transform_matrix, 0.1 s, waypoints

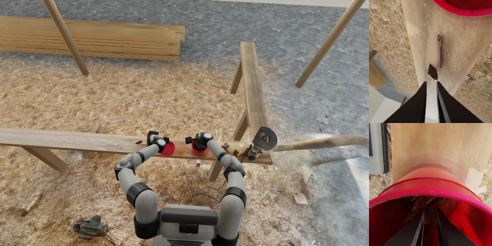R 543 -69 53, -1 9 -100, 99 13 0, 15. L 541 276 89, 28 42 -86, -95 -1 -31, 12. Camera -98 23 1357, 53 2 -85, 6 -100 2
right matrix: -0.133 0.991 -0.014 0.543 0.987 0.133 0.088 -0.069 0.089 -0.002 -0.996 0.053; gripper: 0.015
left matrix: 0.140 -0.951 0.276 0.541 -0.907 -0.011 0.422 0.276 -0.398 -0.309 -0.864 0.089; gripper: 0.012

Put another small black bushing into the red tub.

right matrix: -0.131 0.991 -0.015 0.543 0.987 0.132 0.089 -0.067 0.090 -0.003 -0.996 0.053; gripper: 0.016
left matrix: 0.144 -0.954 0.264 0.541 -0.905 -0.019 0.425 0.277 -0.400 -0.300 -0.866 0.089; gripper: 0.013
